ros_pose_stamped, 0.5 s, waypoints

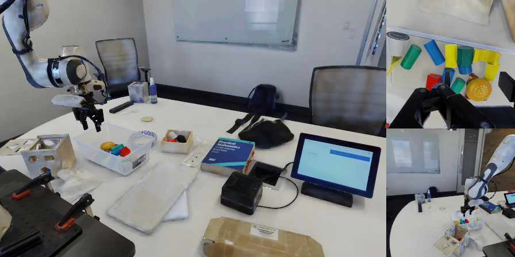R 500 240 179, 0 -2 -100, -17 99 -2, 66. Camera -61 -625 642, 76 47 -45, 52 -86 -3
pose: {position: {x: 0.5003, y: 0.2400, z: 0.1793}, orientation: {x: -0.085, y: 0.996, z: -0.008, w: 0.000}}
gripper: {position: 0.0662}

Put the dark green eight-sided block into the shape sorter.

pose: {position: {x: 0.5118, y: 0.2285, z: 0.1256}, orientation: {x: -0.089, y: 0.996, z: 0.001, w: -0.001}}
gripper: {position: 0.0656}
